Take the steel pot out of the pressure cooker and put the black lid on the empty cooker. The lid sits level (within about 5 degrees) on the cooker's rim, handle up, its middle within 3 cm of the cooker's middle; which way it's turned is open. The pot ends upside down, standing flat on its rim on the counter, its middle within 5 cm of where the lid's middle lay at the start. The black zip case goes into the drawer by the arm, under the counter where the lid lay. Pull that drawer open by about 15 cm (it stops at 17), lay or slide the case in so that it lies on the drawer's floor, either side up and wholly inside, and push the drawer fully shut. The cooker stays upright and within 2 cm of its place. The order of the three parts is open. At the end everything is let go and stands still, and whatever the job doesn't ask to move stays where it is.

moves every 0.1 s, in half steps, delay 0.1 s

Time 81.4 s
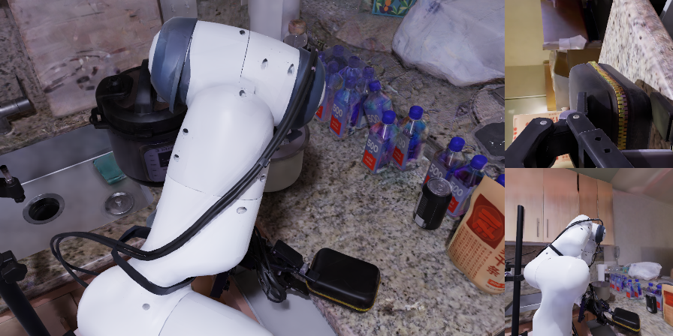C546 R527712373588519457483598508055e492586374

R500508502
R500508502
R500508502
R500506502
R500506502
R500506502
R500506502
R500506502
R500504502
R502502502
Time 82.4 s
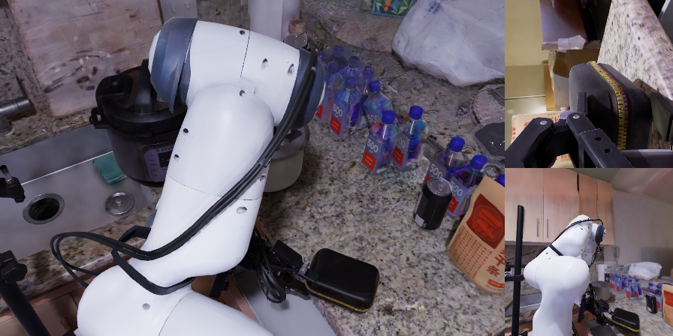C546 R527713373588519457483598508055e492586374

hold
hold
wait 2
R486498498504514503490
R470498495507528507490
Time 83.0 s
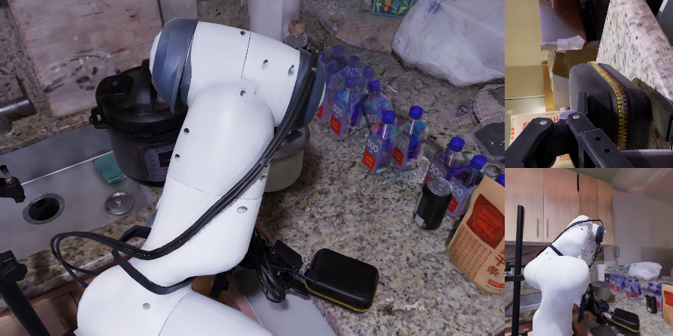C546 R527713374588520456482598509055e492587374

R455500493510542512490
R446500493514548514490
R442498495514550516490
R442496495514550516490
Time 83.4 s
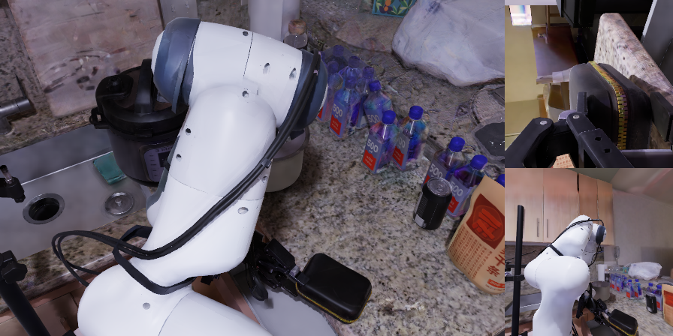C546 R521714372577525441481597516055e493587374

R444494495514550516490
R444492495515550517490
R446492495515546517490
R448494496517544517490
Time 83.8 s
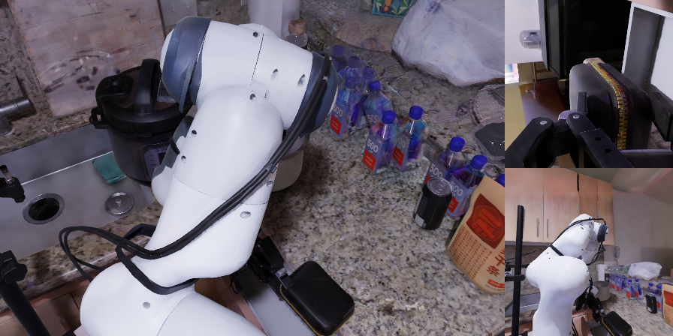C546 R513715371558533426481594527055e496586372

R462506498523530518490
R476516498527518519490
R487524496531508519490
R491528490531504519490
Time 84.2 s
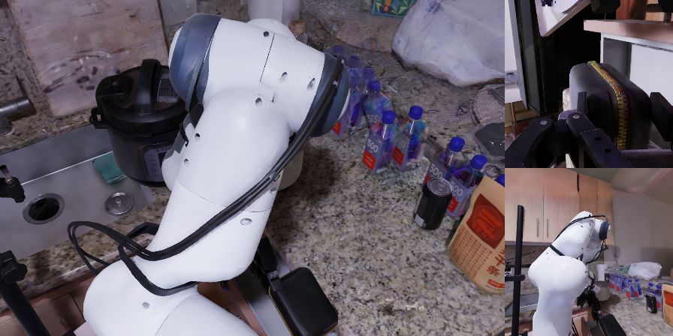C546 R508718372543544421479590539055e498584369

R494532487526500514490
R498536488520498511490
R502542490517496507490
R505548495513494504490
